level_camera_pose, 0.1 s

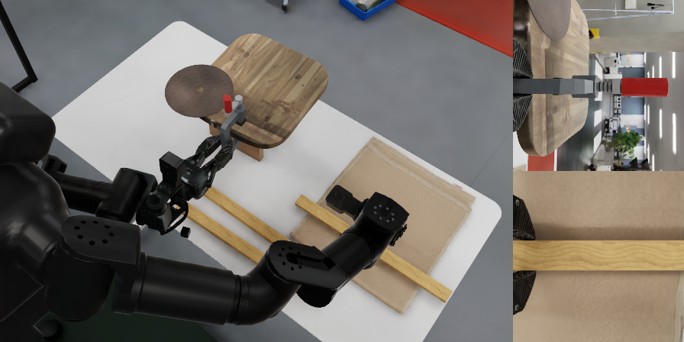R 269 1246 585, 6 97 22, 60 -22 77, 31. L -81 1056 770, 57 7 82, 82 0 -57, 14. Camera 1270, -1 84 54, 100 1 0
R567811396506597522560478577031 L480764443557507582582500443014

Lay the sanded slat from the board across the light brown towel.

R567811396506597522560478577049 L480764443557507582582500443000
